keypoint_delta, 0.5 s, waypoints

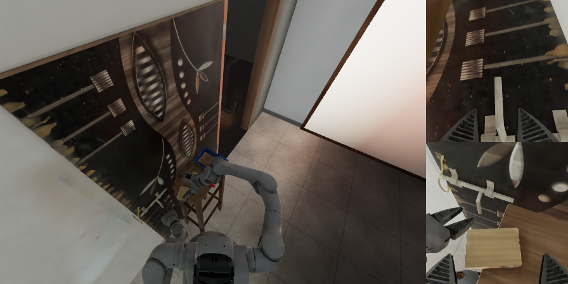R -160 1070 450, -48 87 13, 24 -1 97, 104. L -347 1303 392, -51 62 60, -75 0 -66, 46. Camera 906, 1 78 62, 100 -1 0

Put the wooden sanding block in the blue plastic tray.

R494508496499498493500501502 L500505503495500497502501503
